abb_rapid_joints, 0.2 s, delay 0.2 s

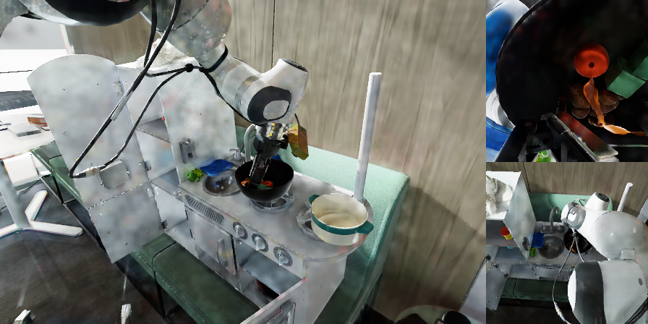R joints -47 26 8 -105 18 129 -133, 528 -370 493, 19 24 -95, -97 19 -15, 72. Camera -162 -318 880, 90 -2 -43, -3 -100 0
MoveAbsJ [-47.5,25.9,8.0,-104.9,18.5,129.1,-133.2], vmax, fine, tool0;
g_MoveTo 71.7;

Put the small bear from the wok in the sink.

MoveAbsJ [-47.0,27.3,8.0,-105.3,18.6,131.0,-133.4], vmax, fine, tool0;
